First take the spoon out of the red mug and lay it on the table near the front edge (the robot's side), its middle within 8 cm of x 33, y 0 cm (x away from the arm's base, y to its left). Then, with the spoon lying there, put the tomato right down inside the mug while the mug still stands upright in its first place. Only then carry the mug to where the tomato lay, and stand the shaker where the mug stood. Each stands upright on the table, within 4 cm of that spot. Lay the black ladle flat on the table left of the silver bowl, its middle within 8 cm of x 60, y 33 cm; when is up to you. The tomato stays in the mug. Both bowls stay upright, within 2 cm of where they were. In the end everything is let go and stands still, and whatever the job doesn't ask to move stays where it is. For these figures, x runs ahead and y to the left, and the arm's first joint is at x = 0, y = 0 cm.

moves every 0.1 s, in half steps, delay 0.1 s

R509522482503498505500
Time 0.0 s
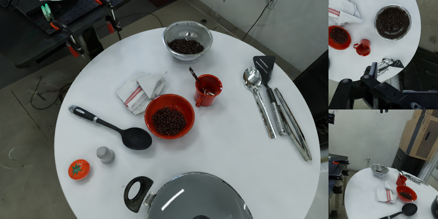C563 R498513407522597489548499588083e372447459

R518544465504498509500
R527564447507496512500
R535574433506494514500
R540574424506494514500
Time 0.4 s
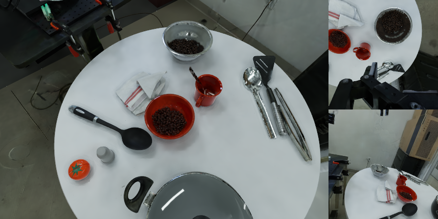C563 R499521403518598492547499588083e377446455

R534552437505494512500
R535548439505494512500
R538548438503494511500
R539556432503494513500
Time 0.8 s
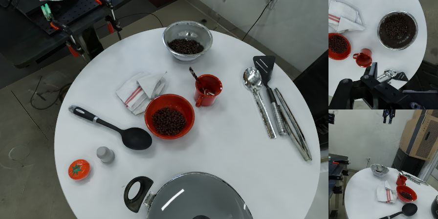C563 R503530396511599496546499589083e388443448

R535546441503494511500
R535552439503494511500
R536554435505492512500
R538560430505492514500
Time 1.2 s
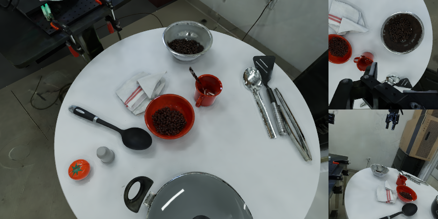C563 R506539389505600499544499590083e398443441

R533550439503494511500
R536554435503494511500
R536556435505494514500
R538560430505492514500
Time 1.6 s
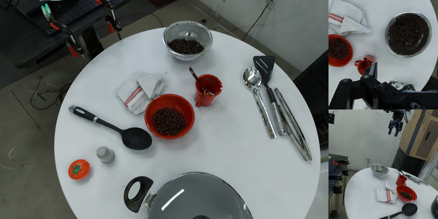C563 R510548382500600501542499591083e409445433

R531548440505494514500
R532552438505494514500
R530554438506494516500
R533560432506492516500
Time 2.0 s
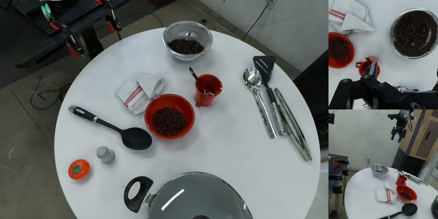C563 R514557375494600504541499591083e419448425

R527548441505494514500
R530552438504494516500
R530556436504494516500
R534560430505494518500
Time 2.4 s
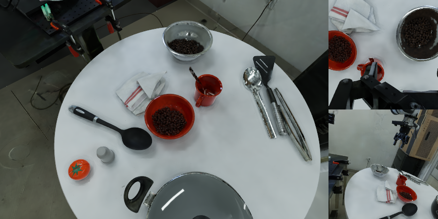C563 R518566367487599506539499592083e428455417

R529550441505494514500
R530554438504494516500
R530556436504494516500
R532562430505492518500
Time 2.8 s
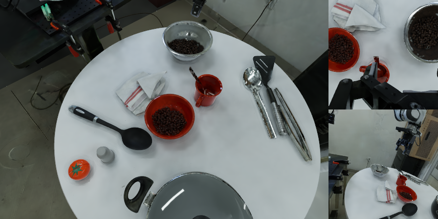C563 R521574361481598508537500593083e437463410

R529550441505494514500
R527558439505494514500
R527562441504494516500
R525566438504494516500
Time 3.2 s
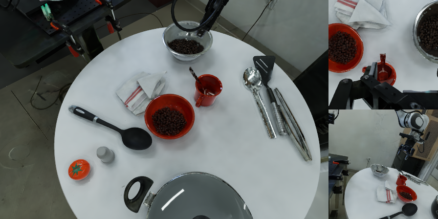C563 R524584354474596511536499593083e445474404

R523556446503494513500
R520556451501494511500
R513548460500494508500
R510540465500496508500
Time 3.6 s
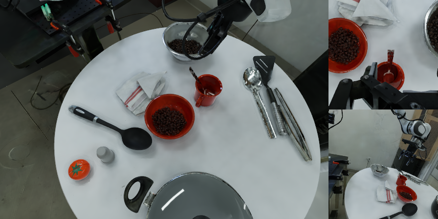C563 R526593348470595512534499594083e451485399

R506532471500496508500
R505524472500496508500
R504514478498496506500
R501512482498496506500
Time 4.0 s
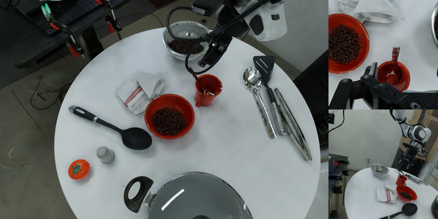C563 R527599346468594513534498594083e454491397

R498510485497496503500
R495510486497496503500
R493510488497496503500
R495512486497496503500
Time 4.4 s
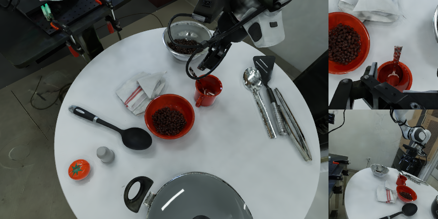C563 R527601346467593514534498594083e454493396

R495510486497496503500
R498506485
R500500485
R502498486
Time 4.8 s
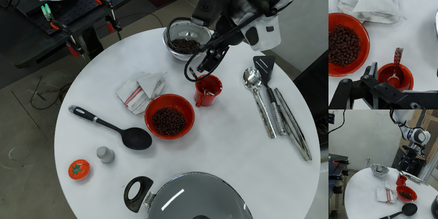C563 R526603346466593514534498594083e455494396

R502496486
R502496486
R501496490
R500498494
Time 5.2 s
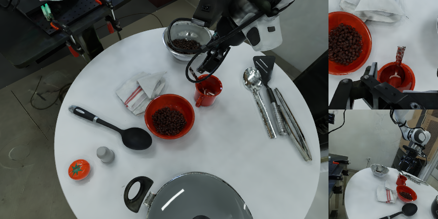C563 R527603344466593512533500595083e455495396

hold
hold
hold
hold
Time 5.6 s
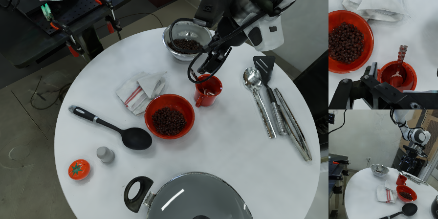C563 R527603344466593511532500595083e455495396

hold
hold
R493520504500502500460
R485542508500506500460
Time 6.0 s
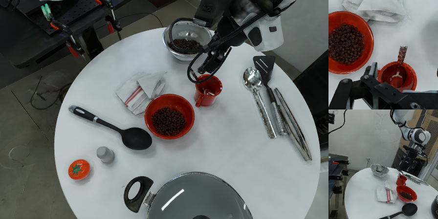C563 R526603344465593512532500595080e455496396

R487540509500506500460
R485550510499506498470
R487548511499506498479
R484546512499506496489
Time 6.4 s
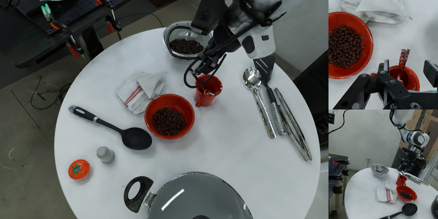C563 R524609345464593512532500595041e456497396

R487532511499506496500
R489528511499506496500
R489524509499506496500
R491522510499506496500
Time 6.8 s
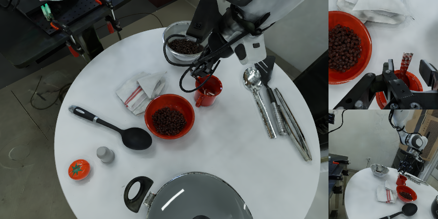C563 R523613345464592512532500595039e456498396

R492520508499506496500
R492520508499506496500
R492522508497506495500
R491524510497506495500
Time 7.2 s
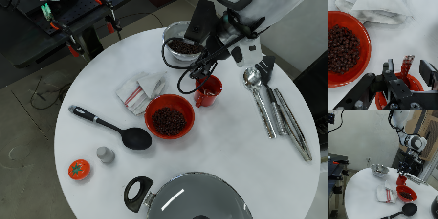C563 R522615346464593512532500595039e456498395

R491520510499506498500
R492514508499506498500
R494510507499506498500
R496506505497506495500
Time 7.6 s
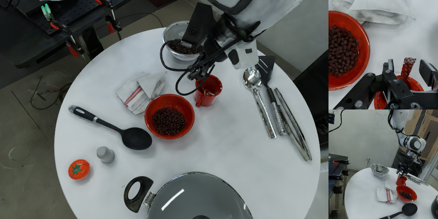C563 R521617346464592513532500595039e456499395

R496504505497506495500
R496504505499506496500
R494502507499506498500
R494496507501504498460
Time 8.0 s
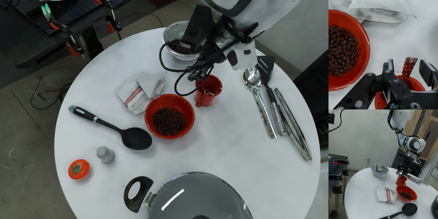C563 R521619346465593512534501594039e456498395

R498492508501502498460
R498490508501502498463
R500490506502500499473
R502496507502500499482
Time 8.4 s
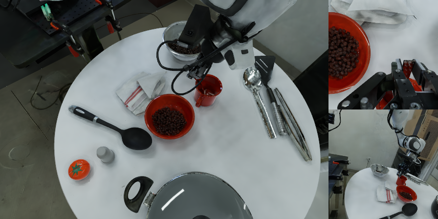C563 R521618346466593512535501594016e455497395

R503500505502500501484
R501502502502500501484
R502504501502500501484
hold
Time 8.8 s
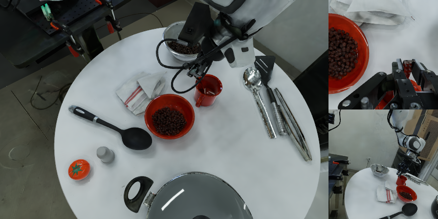C563 R521618347466593513535500594016e455496395

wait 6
R502502499
R503500497
R503500497
R503500497
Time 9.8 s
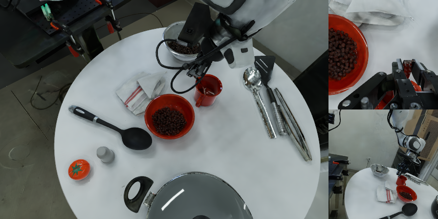C563 R521618347466593513535500594016e455497395

R503500497
hold
hold
hold
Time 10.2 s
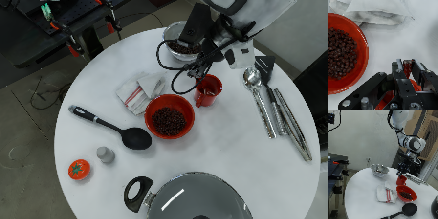C563 R521618347466593513535500594016e455497395

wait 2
R495472503
R488442505
R479396509
R470358512
R443346526498492493490
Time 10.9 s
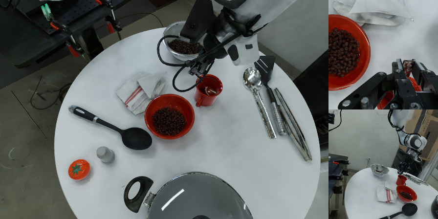C563 R521610346466593513535500594016e453491396

R417352537495484486490
R391396551493476479490
R374438557490470475490
R381472555492472477490
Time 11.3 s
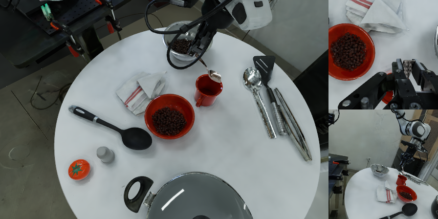C563 R515592347473596509526498596016e444475401

R376490557492470477490
R377496555491466473490
R396494548492470477490
R391490549493470473490
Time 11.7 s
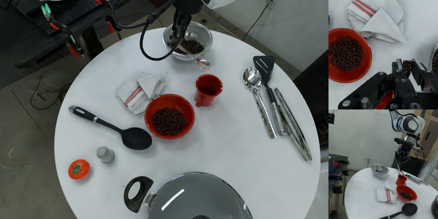C563 R502592352484599504512498599016e432461407

R391484549493468471490
R407484545495472474490
R400484547495472472490
R397484551496468470490
